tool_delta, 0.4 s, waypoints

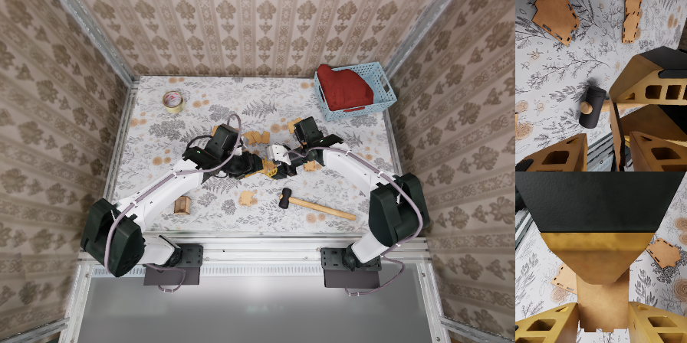R 40 719 260, -83 53 -17, -18 3 98, 30. L 4 702 253, 69 72 9, 70 -70 13, 28. Camera 850, 1 94 33, 100 -1 0

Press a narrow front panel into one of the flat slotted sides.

R485498502499494504489 L501501489499501502499
